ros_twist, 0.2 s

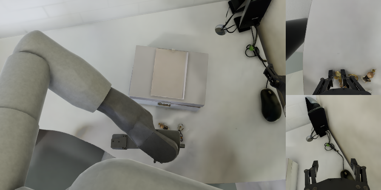R 474 -234 226, 82 10 -57, 12 -99 -1, 72. L 193 10 11, 0 0 -100, 97 25 0, 18. Camera 126 37 917, 23 8 -97, 32 -95 0

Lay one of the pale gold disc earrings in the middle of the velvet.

right_twist: {linear: {x: 0.000, y: 0.000, z: 0.000}, angular: {x: 0.00, y: 0.00, z: 0.00}}
right_gripper: {position: 0.072}
left_twist: {linear: {x: 0.000, y: 0.000, z: 0.000}, angular: {x: -0.03, y: 0.01, z: -0.02}}
left_gripper: {position: 0.012}
